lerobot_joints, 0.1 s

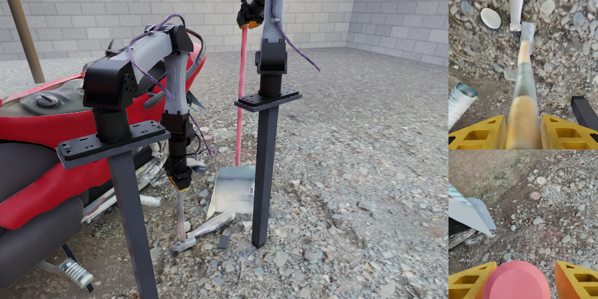R joints -41 103 83 -29 -24 -24, 402 -493 778, 71 -9 -70, -14 -99 -2, 40. L joints -53 168 67 9 -2 39, 176 6 288, 1 4 -100, -100 3 -1, 22. Camera -531 367 853, 69 -55 -47, -62 -78 0
{"right_j1.pos": -41.2, "right_j2.pos": 103.0, "right_j3.pos": 82.5, "right_j4.pos": -29.1, "right_j5.pos": -24.0, "right_j6.pos": -23.6, "right_grip.pos": 43, "left_j1.pos": -53.1, "left_j2.pos": 167.6, "left_j3.pos": 67.0, "left_j4.pos": 9.2, "left_j5.pos": -1.8, "left_j6.pos": 38.7, "left_grip.pos": 24}

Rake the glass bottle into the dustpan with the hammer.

{"right_j1.pos": -41.2, "right_j2.pos": 103.0, "right_j3.pos": 82.5, "right_j4.pos": -29.1, "right_j5.pos": -24.1, "right_j6.pos": -23.6, "right_grip.pos": 43, "left_j1.pos": -53.3, "left_j2.pos": 167.4, "left_j3.pos": 66.7, "left_j4.pos": 8.6, "left_j5.pos": 0.6, "left_j6.pos": 38.6, "left_grip.pos": 0}
